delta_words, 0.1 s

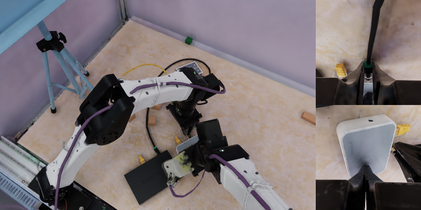R 133 726 231, -23 92 31, -46 -38 80, 0. L 97 746 306, -5 100 0, 87 4 49, 12. Camera 762, 0 88 48, 100 0 0

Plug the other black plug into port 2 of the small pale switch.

R down 10 near 8 tipnear 2 L right 1 up 2 near 1 tipaway 0 close 12
